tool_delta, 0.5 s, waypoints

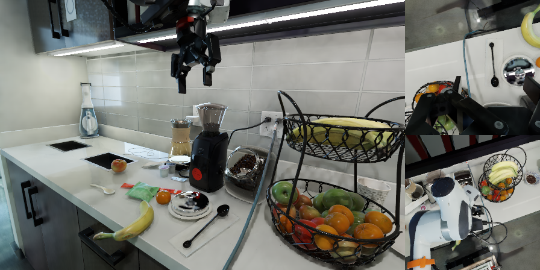R -19 1 476, 6 97 -23, -68 21 71, 88. Camera 402, 1 22 98, 100 -3 0

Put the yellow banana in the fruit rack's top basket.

R478556573495496480500
